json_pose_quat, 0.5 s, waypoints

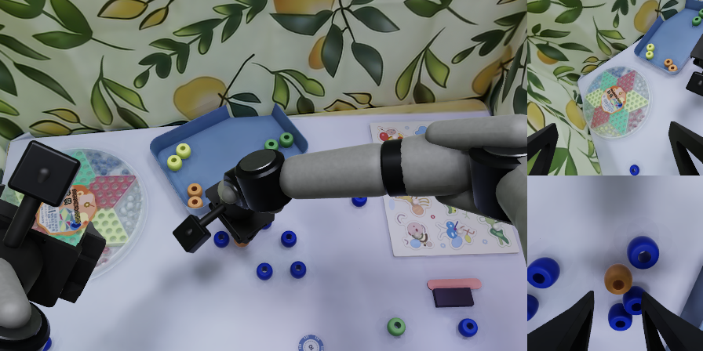R 394 36 50, -1 1 -100, 87 50 0, 39. L 282 239 368, 80 -2 -59, -34 -83 -43, 89. Camera 12 48 827, 53 -7 -85, -13 -99 0
{"right": {"position": [0.394, 0.036, 0.050], "rotation": [0.005, -0.501, -0.865, -0.002], "gripper": 0.039}, "left": {"position": [0.282, 0.239, 0.368], "rotation": [0.120, -0.853, 0.263, -0.434], "gripper": 0.089}}

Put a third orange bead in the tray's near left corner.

{"right": {"position": [0.395, 0.036, 0.017], "rotation": [0.000, -0.501, -0.865, -0.001], "gripper": 0.040}}
